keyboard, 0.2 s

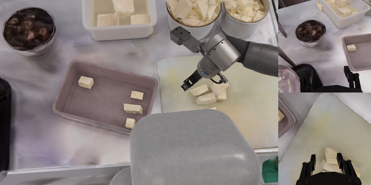R 162 953 454, -12 98 17, 76 -2 65, 48. L -380 818 372, 27 57 77, 95 -1 -32, 72. Camera 1051, 0 92 40, 100 0 0

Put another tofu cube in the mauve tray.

R> d8 r1
